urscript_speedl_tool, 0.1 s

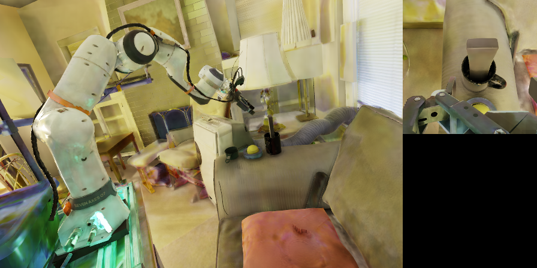R 210 306 1020, 62 77 -15, -22 -1 -98, 88. Camera 801, -8 33 94, 97 24 0

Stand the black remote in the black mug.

speedl(in_tool([0.000, 0.000, 0.000, 0.00, 0.00, 0.00]), a=5)
rq_move(0)
